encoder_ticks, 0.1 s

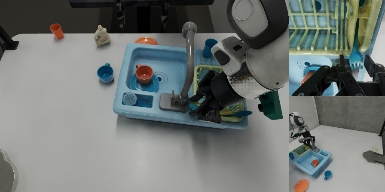R joints 23 54 -8 -83 -14 125 126, 659 121 119, -8 -34 -94, 99 -16 -3, 42. Camera 867 -19 590, -46 0 -89, 1 100 0
2304,2662,1954,1102,1891,3472,3481,42

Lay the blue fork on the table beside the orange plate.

2305,2654,1949,1078,1885,3501,3482,42
